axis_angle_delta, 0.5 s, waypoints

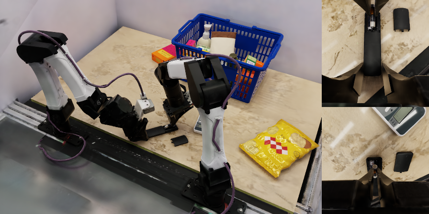R 223 -48 39, 20 -18 -96, -65 -76 1, 9. L 133 28 19, 63 -52 -57, -64 -77 -1, 38. Camera -598 -443 950, 65 35 -68, 48 -88 0

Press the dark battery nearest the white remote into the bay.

right position: -0.3 -0.1 -0.9; rotation: -0.73 0.68 0.00 1.6; gripper: 0.0
left position: 0.0 0.0 0.0; rotation: -0.49 0.25 0.84 0.1; gripper: 0.0
